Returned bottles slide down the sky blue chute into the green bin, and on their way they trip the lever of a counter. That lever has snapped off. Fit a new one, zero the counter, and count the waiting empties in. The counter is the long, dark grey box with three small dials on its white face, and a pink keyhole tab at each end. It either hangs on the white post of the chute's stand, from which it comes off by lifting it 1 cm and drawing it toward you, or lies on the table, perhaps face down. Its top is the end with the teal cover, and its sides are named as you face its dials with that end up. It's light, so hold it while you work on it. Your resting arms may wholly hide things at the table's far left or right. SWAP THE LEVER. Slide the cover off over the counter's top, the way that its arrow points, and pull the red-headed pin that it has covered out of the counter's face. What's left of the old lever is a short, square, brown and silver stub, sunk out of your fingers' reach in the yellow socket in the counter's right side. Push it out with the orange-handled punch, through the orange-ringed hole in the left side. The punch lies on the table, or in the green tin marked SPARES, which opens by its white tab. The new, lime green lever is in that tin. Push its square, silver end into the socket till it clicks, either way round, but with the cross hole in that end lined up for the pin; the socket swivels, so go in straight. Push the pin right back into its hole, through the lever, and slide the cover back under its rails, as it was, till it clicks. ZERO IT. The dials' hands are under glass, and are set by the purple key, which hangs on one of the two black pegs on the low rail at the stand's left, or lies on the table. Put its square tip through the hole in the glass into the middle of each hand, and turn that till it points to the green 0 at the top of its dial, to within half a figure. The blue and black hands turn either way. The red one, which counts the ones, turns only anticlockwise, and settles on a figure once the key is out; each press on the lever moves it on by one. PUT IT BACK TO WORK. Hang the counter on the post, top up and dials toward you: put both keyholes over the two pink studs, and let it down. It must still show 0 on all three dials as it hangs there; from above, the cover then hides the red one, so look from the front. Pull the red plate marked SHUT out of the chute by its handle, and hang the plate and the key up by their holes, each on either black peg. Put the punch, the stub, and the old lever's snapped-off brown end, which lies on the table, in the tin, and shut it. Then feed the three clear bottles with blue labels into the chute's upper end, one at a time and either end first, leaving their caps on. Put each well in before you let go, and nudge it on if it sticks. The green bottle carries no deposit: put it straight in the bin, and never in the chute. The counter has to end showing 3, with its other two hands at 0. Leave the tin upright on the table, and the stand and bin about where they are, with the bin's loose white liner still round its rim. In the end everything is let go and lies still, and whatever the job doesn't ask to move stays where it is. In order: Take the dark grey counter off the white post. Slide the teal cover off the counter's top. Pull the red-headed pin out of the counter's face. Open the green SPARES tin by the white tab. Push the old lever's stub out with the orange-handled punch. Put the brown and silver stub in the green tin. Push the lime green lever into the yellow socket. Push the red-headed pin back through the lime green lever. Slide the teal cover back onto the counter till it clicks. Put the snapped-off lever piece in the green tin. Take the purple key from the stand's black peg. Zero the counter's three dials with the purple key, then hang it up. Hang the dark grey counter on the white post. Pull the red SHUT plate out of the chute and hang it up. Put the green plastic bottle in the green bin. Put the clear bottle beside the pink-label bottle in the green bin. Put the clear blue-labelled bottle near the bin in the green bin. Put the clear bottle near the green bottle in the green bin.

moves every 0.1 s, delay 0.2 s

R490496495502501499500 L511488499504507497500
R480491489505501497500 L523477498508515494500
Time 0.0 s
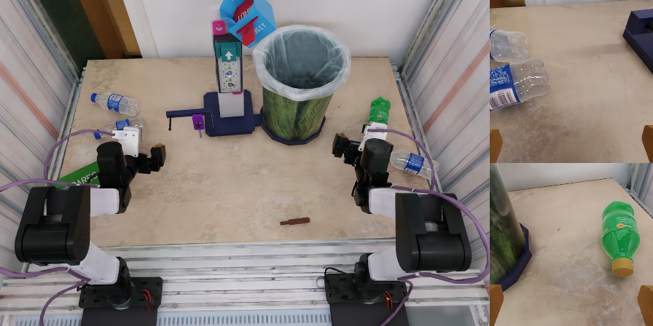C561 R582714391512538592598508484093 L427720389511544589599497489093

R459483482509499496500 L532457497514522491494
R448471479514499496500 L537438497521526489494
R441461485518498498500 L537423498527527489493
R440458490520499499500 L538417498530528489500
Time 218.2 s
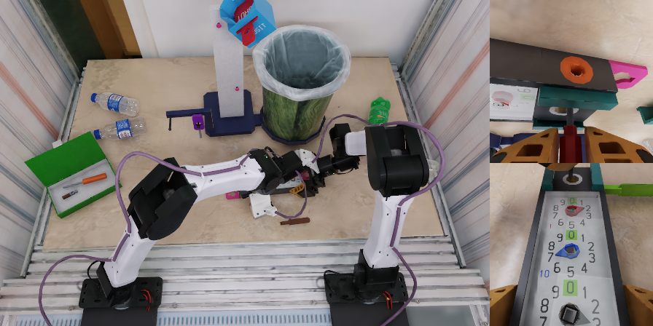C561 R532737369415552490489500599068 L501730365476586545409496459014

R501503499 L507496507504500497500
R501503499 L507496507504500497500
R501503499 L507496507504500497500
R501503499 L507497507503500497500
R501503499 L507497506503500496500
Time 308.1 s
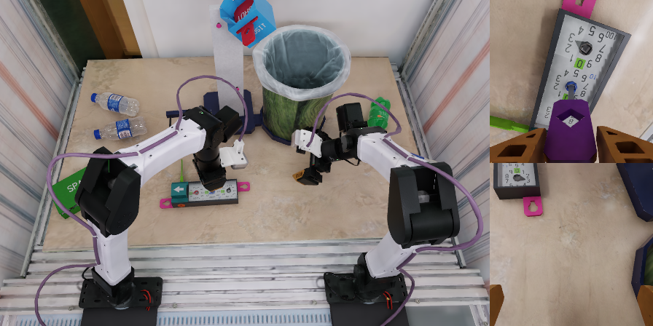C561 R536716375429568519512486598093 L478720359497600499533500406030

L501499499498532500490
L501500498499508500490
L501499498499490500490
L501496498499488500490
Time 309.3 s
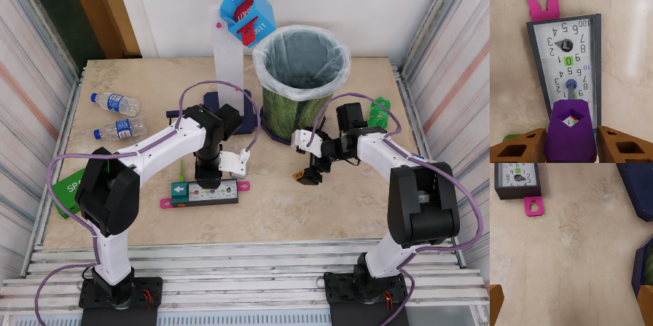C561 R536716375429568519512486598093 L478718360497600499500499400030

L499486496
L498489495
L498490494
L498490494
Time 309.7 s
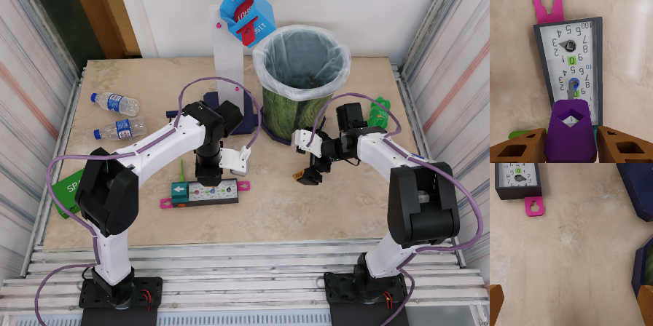C561 R536716375429568519512486598093 L479716361498600500500500400030

L498490494
L498491494
L498494495
L498496496
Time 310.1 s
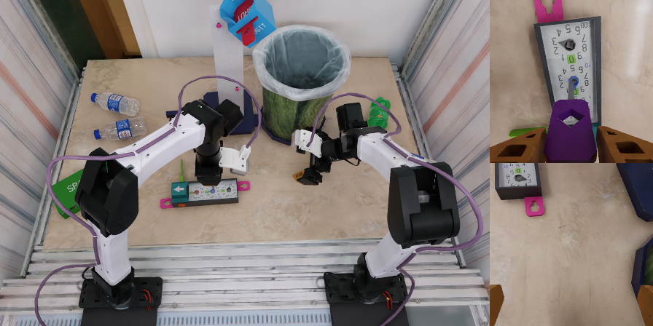C561 R536716375429568519512486598093 L478715361497600500500500400030

L500498498
hold
hold
L501499500
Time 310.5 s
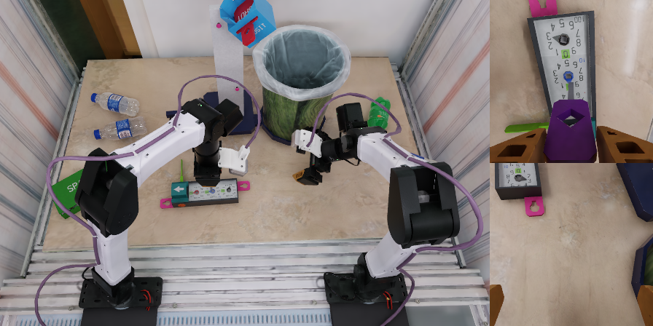C561 R536716375429568519512486598093 L477714359496600498500498400030

L502499500
L501499500
L501499500
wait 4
L507499501501503499490
L512498501501505498490
L517498502501508498490
L519499504501509498490
L519502504501510498490
L517507503499510499490
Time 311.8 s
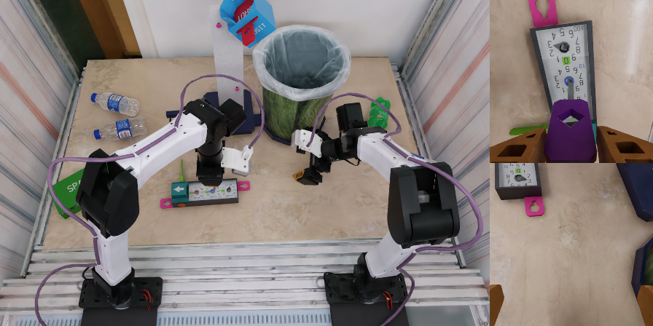C561 R536716375429568519512486598093 L480712359498600500497500400030

L513511502498509500490
L512512503498508501490
L512511502498508500490
L514510503498508500490
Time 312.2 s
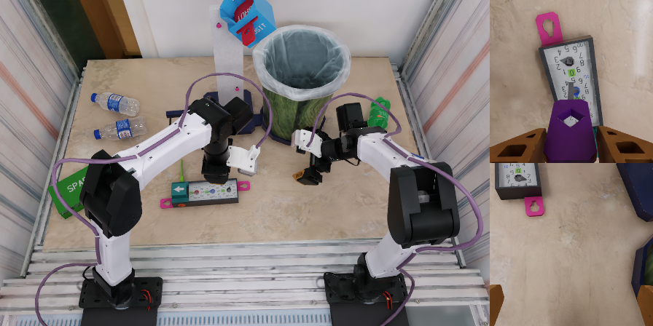C561 R536716375429568519512486598093 L484710360499600502491502400030

L511510502498507500490
L509514502498505500490
L507517501498505500490
L507517502498504500490
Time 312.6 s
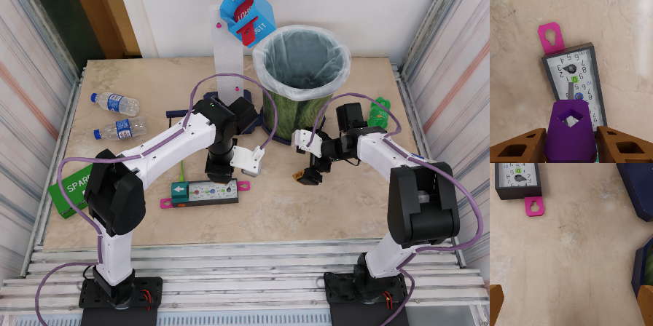C561 R536716375429568519512486598093 L487710360500600503486503401030

L507517502497504500490
L506517502497504501490
L506517502497503501490
L506516502498503500490
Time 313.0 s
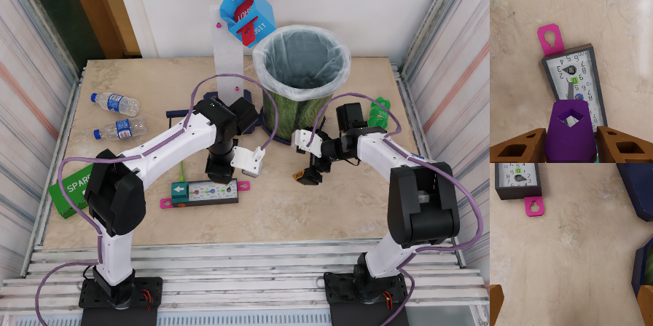C561 R536716375429568519512486598093 L487711360500600503485503401030

L506514502498503500490
L505511502499503500490
L504508501
L502504501
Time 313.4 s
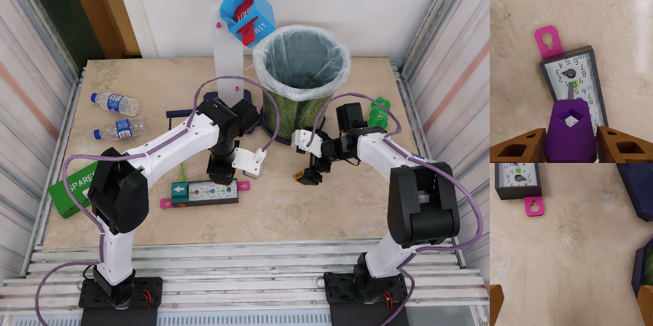C561 R536716375429568519512486598093 L488713361499600501484501401030

hold
hold
L499501499
L498501499
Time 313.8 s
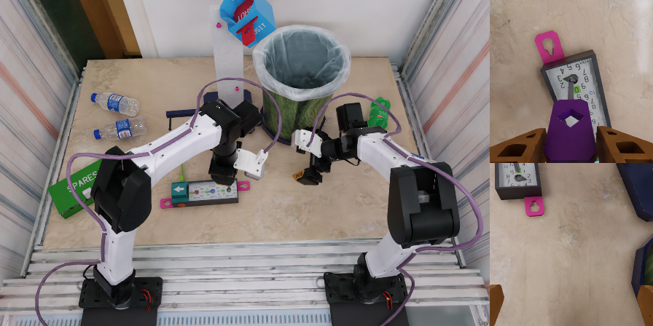C561 R536716375429568519512486598093 L489714361500600501482501402030

L498501499
L498501499
L498501499
L498501499
L498501499
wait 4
